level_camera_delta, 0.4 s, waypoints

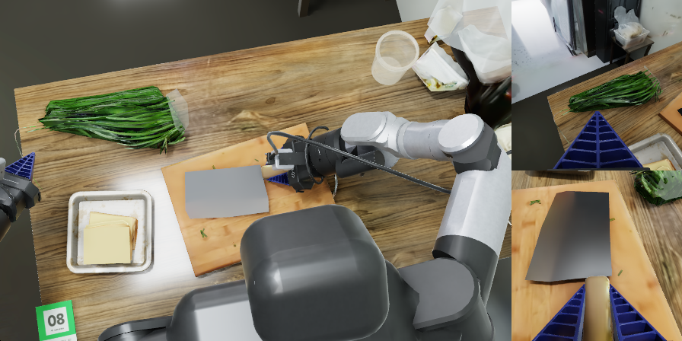R 31 1412 322, -73 68 -8, -14 -4 99, 31. L -441 1215 308, 26 47 84, 96 0 -30, 0. Camera 1444, 0 97 22, 100 0 0

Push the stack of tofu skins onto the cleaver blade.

R500500500500500500518 L500500500500500500500
